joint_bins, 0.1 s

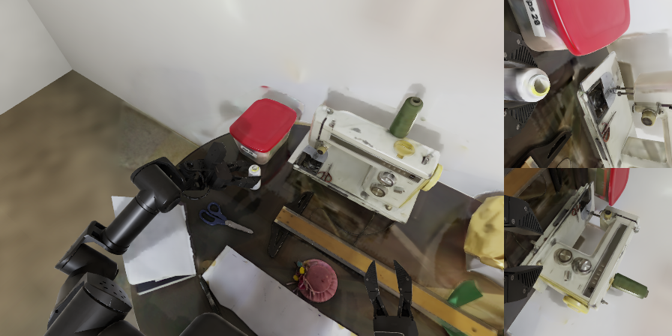R joints 36 -30 -12 -154 -7 29 11, 427 -203 189, 92 35 -19, 40 -83 39, 40. L joints -10 42 0 -115 31 53 -27, 558 235 80, 70 -48 -53, -57 -82 0, 41. Camera 123 -20 899, 46 28 -84, 50 -86 -1

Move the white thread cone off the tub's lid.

119 123 142 131 137 131 123 95 127 130 132 125 131 133 127 66
